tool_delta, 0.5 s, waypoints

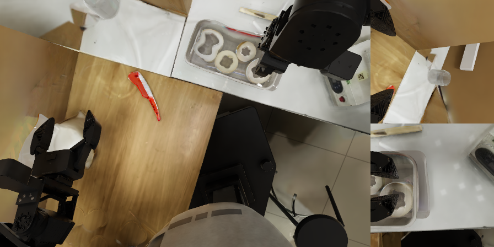R 134 648 97, 0 100 0, -36 0 -93, 28. L -333 502 -34, -16 60 78, 98 1 19, 92. Camera 700, -12 99 -11, 99 12 0

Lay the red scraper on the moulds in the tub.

R490509456500500504516
